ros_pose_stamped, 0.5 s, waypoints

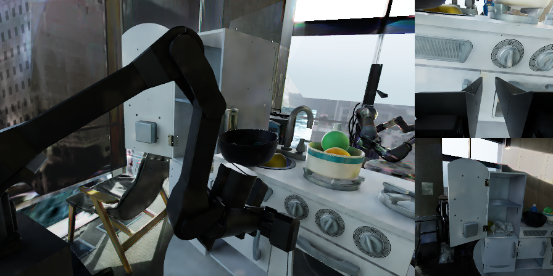R 411 -259 383, 90 -30 -30, -28 -95 10, 18. Camera -73 -353 674, 85 47 -24, 50 -86 6
pose: {position: {x: 0.4115, y: -0.2593, z: 0.3828}, orientation: {x: 0.802, y: -0.089, z: 0.577, w: 0.123}}
gripper: {position: 0.0184}

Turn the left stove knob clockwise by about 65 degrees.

pose: {position: {x: 0.4013, y: -0.2941, z: 0.3989}, orientation: {x: 0.782, y: -0.080, z: 0.600, w: 0.148}}
gripper: {position: 0.0190}
